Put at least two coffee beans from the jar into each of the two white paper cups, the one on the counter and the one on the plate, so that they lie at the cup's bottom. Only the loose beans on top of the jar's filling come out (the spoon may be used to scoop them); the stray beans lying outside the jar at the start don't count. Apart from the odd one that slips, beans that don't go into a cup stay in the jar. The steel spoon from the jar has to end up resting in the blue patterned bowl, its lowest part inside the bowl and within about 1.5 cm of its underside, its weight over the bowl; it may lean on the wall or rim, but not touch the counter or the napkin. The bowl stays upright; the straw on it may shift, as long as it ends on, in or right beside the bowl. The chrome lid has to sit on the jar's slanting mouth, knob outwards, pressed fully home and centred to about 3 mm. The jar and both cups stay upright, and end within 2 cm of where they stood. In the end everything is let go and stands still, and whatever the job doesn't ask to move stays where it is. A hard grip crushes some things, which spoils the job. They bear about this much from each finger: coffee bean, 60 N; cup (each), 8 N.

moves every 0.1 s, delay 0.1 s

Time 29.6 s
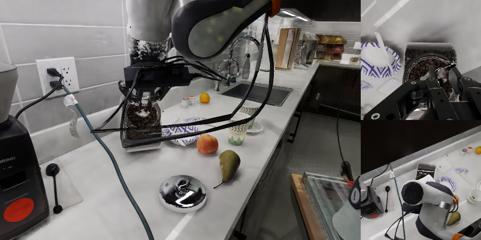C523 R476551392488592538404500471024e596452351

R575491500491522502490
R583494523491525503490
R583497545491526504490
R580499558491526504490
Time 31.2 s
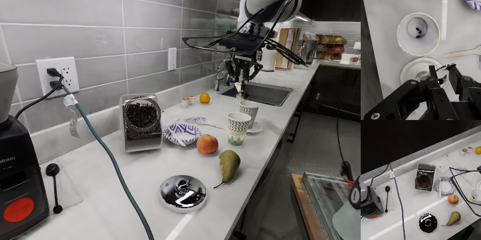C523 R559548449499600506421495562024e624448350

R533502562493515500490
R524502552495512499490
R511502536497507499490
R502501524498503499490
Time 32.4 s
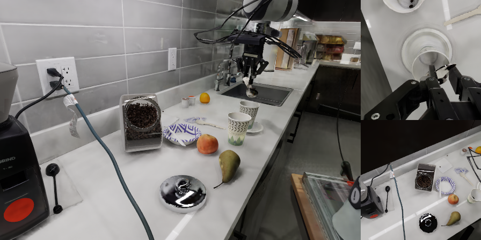C523 R571549469499600499434500575024e615450362

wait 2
R501499498
R501499498
R500499498
R500499498
R500499498
R500499498
R500499498
R500499498
R500499498
R500500498
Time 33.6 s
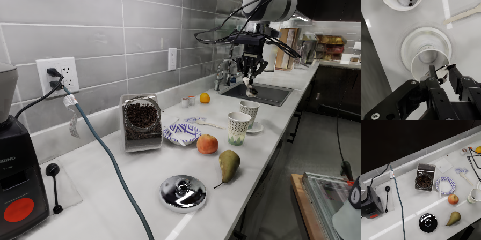C523 R571549470499600499434500575024e614450363

hold
hold
R500501498
hold
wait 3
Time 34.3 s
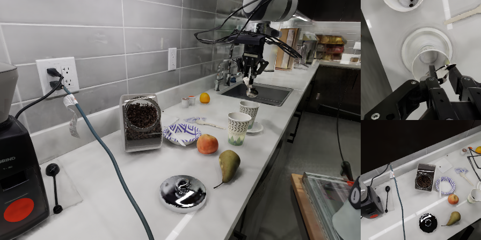C523 R571549469499600498434500575024e615450362

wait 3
R501505502498500503490
R502509504495500506490
R506516507490500511490
R510522511486500514490
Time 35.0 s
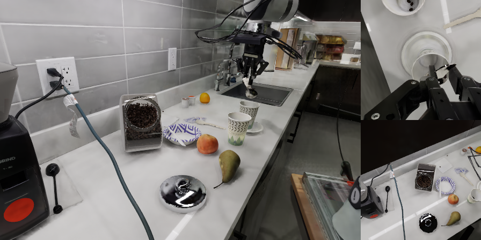C523 R571549468494600496434499575024e615450363

R513526515484500516490
R512527520484500516490
R510527522484500516490
R509528523483499515490
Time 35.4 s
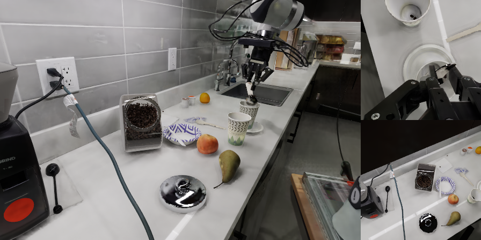C523 R574555468476595481434498575024e612452369

R509526524483499515490
R509524525483499515490
R510521525483499516490
R510519524483499516490
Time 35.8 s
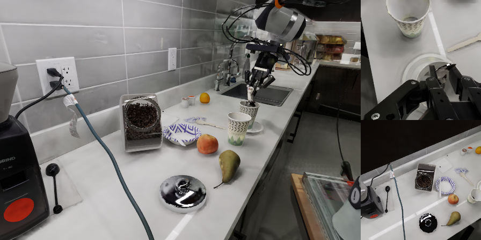C523 R576561470459584466435498576024e607458383

R510516523483499516490
R509515522483499516490
R508514521484498515490
R507513520485498514490
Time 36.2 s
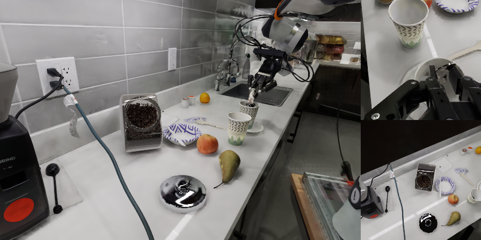C523 R579564473444568454435498576024e607468397

R506512518488498510490
R505511516490498508490
R503509513493498504490
R502507510495498501490
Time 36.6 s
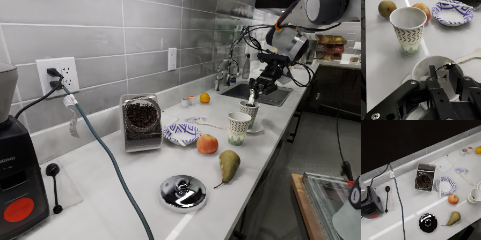C523 R581565475436555446435498576024e610477407

R502506509497499500490
R501505507
R500492505501500496490
R499479503503500493490
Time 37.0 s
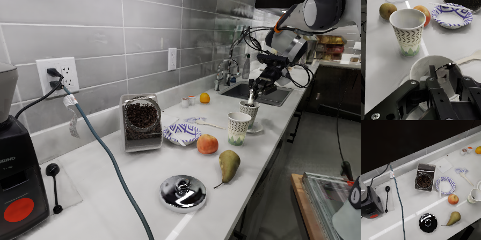C523 R580566476436553445434498575024e610479408

R497458500507500489490
R495440496510500484490
R495445498515501478490
R495458500519502475490
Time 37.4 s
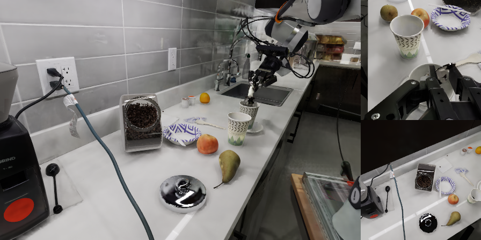C523 R579555478440560447432498574024e609474404

R496480502522503472490
R498497503524503471490
R499507504523503472490
R500510504522503474490
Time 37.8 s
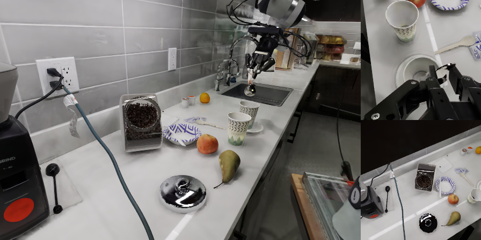C523 R577545481460584464432499573024e607462390

R502510502518503479490
R504508501515503483490
R506506499510502489490
R508505499506502494490
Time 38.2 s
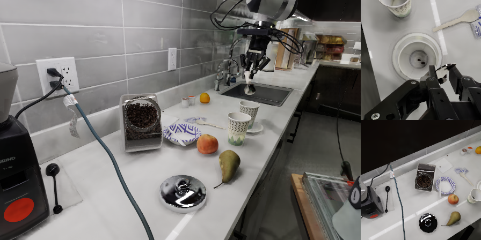C523 R575546483478595479432501574024e605457381

R508504499504502497490
R508504500503502497490
R507504500503502497490
R505504499503501497490
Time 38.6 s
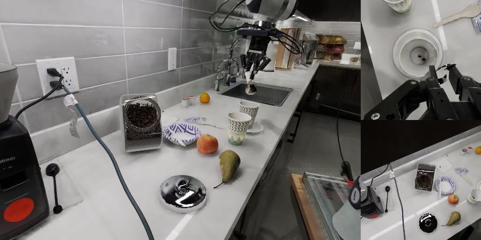C523 R576547483480596482433500574024e606456379

R502503498502501498490
R501501498
hold
hold
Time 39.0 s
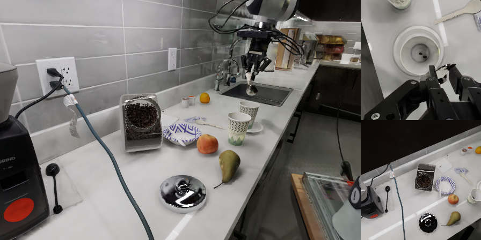C523 R577547482482597484434500575024e606456377

hold
hold
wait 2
R487502491503494500490
R474503481506487500490
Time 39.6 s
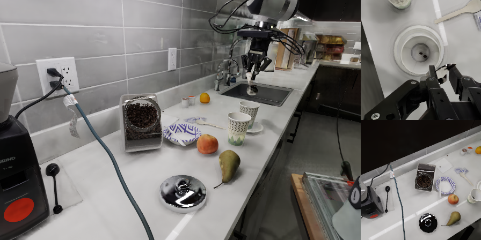C523 R577547482482597484434500575024e607455376

R454505464510477500490
R438505450513469500490
R431505441515464500490
R430504436516462501490
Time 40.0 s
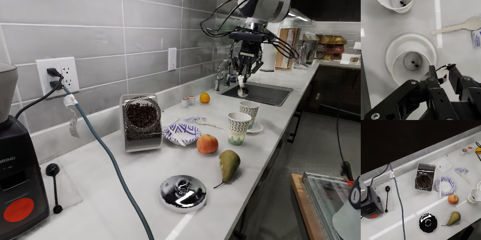C523 R564549475487599490420495560024e608453370

R433504436516462501490
R436505438516462501490
R438506440516462501490
R438506442517462500490
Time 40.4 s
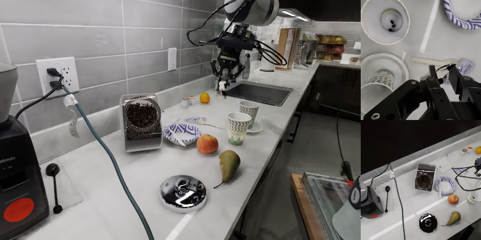C523 R540551457489599502404489525024e611450360

R440511446517461500490
R442515449517461499490
R452529458516461499490
R461542467516462498490
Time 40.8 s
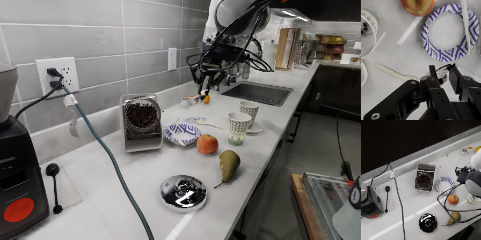C523 R520554439485598516402488485024e612449355

R477557482515465498490
R488568494514468498490
R496575502512470498490
R499578506512472497490
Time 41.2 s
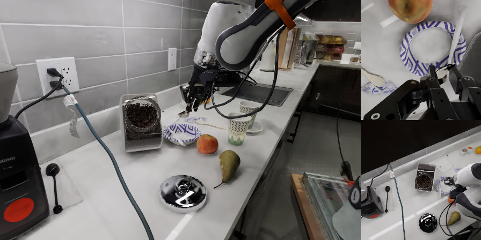C523 R511568431478594525413493451024e607450357

R501562509508481497490
R501545511505489498490
R500527512502494498490
R499515513502496499490
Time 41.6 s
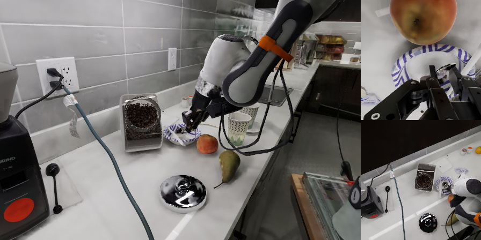C523 R511586430475593527423498436024e597453362

R500508513502498499490
R500505513
R501504513
R500504511
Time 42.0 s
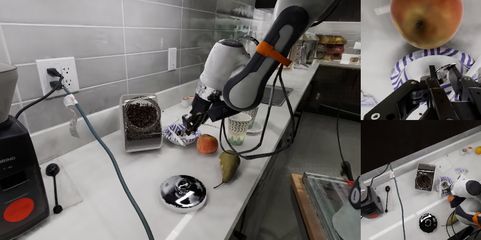C523 R511588430474593528425499434024e595454364

R499504510
R499504509
R499504509
R498503508
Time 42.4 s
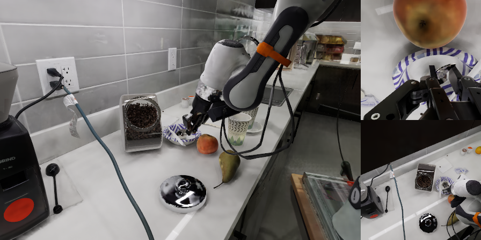C523 R512588431475593528425499434024e594454364

R498502506
R498501504
hold
hold
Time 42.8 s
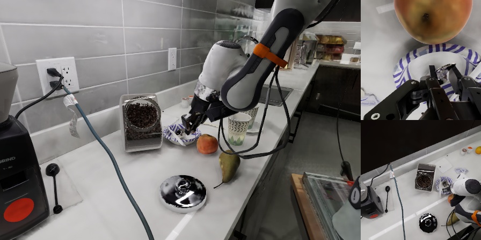C523 R511589433475592529424500434024e593455365

R502500499
R502500499
R502500499
R502500499
R502500499
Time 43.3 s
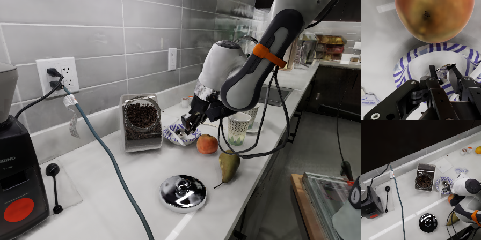C523 R511589433475592529425500434024e593455365

R501500498
R501500497
R501500497
R501500497
R501500497
R501500498
R501500498
R501500498
R501500498
R501500499499500500519
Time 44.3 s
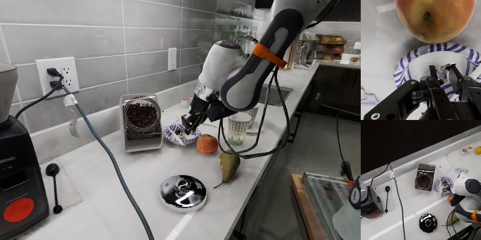C523 R511589433475592529425500434024e593455365

R501500499499500500519
R501500499499500500519
R501499500500500500510
R500498501
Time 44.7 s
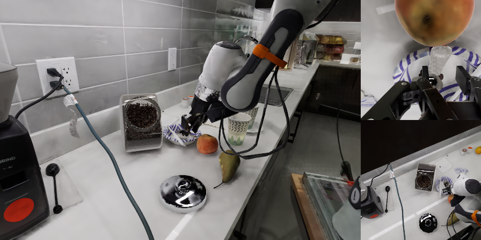C523 R511590433475593528425500434042e593455365

R500497501
R500497501
R500497501
R500498501
hold
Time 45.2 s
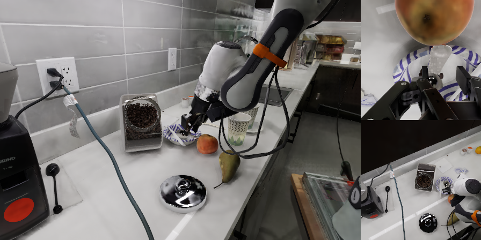C523 R511589433475593528425500434043e593455365

hold
hold
hold
R500485499498501499500
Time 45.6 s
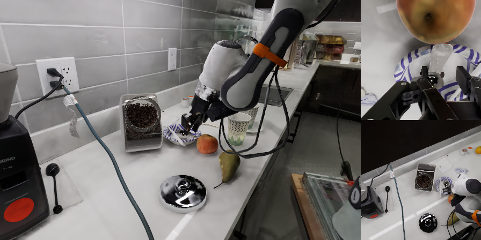C523 R511589433475593528425500434043e594454365

R500470499497502498500
R500446499495504497500
R499425499494505496500
R496422480489508494521
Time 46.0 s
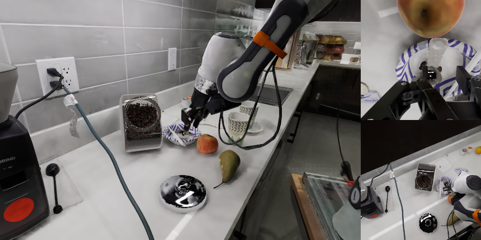C523 R511582432478594526423499436043e598452361

R494428460486511492521
R489453434482513490518
R484476417480516489507
R481496408479518488500
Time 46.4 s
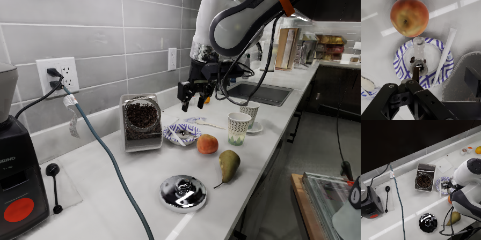C523 R511562419487598513418497443064e610449353

R481506407479519487500
R482516412480519487500
R482523418481518488500
R484538431485516489500
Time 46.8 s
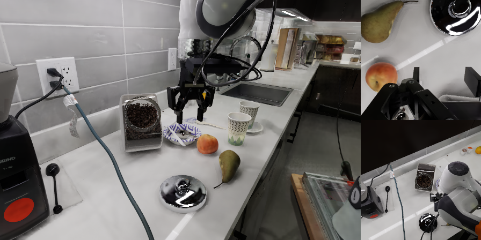C523 R507562389499600491410495458064e609449351

R487550442488513490500
R490558457491510492500
R493562467494509494500
R493555479497508497500
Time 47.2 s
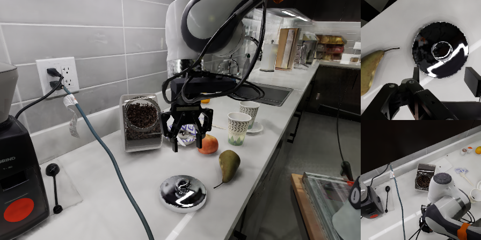C523 R506573369507597478406499466064e601450351

R493547486499507498500
R493531493500506500500
R492518498500505500500
R492509501501504501500
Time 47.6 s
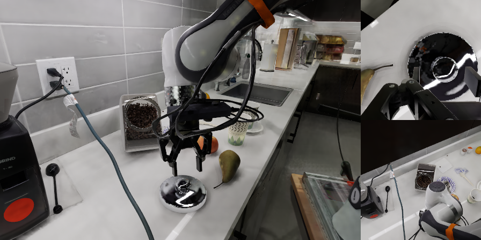C523 R506585364509596475405501469064e594452353

R491505502501504501500
R491505502501504501500
R491505502501504501500
R493505502501503501500
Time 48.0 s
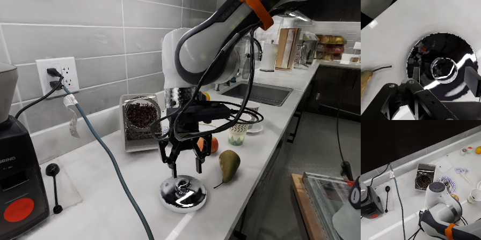C523 R506586364508596475405500470064e593453353

R495505502
R497504502
R498502502
R499500502
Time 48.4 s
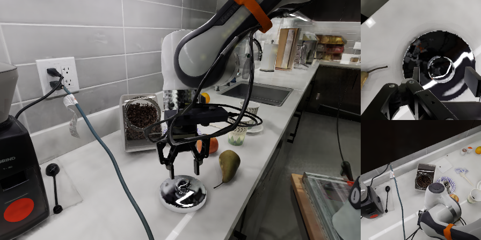C523 R504587364507597475404500472064e592453353

R498499502
R498498501
hold
hold
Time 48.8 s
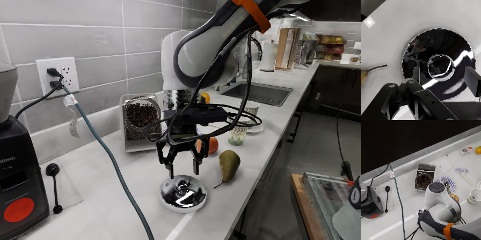C523 R504587364507597475404500473064e592453354

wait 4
R502505498
R501511497
R501518494
R500524493
